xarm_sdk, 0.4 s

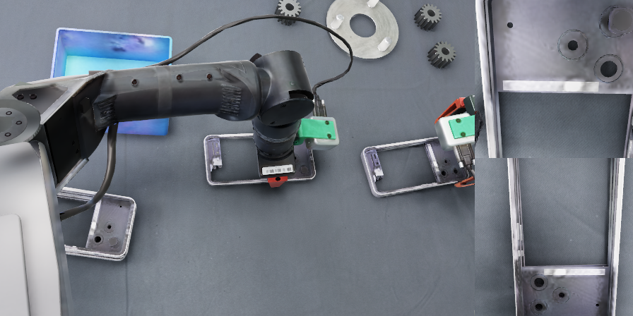R 370 -265 79, -2 19 -98, 100 7 0, 93. L 396 9 16, 1 -19 -98, -100 -1 0, 84. Camera 163 197 696, 31 -19 -93, -9 -98 17
right.set_servo_cartesian([369.8, -265.0, 79.0, -179.8, -11.1, 94.1])
right.set_gripper_position(839)
left.set_servo_cartesian([395.7, 9.3, 15.8, -179.7, -10.7, -89.6])
left.set_gripper_position(755)

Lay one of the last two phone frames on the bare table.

right.set_servo_cartesian([369.7, -259.2, 68.0, -179.8, -11.1, 94.5])
right.set_gripper_position(850)
left.set_servo_cartesian([395.7, 9.5, 27.0, -179.6, -10.7, -89.7])
left.set_gripper_position(616)
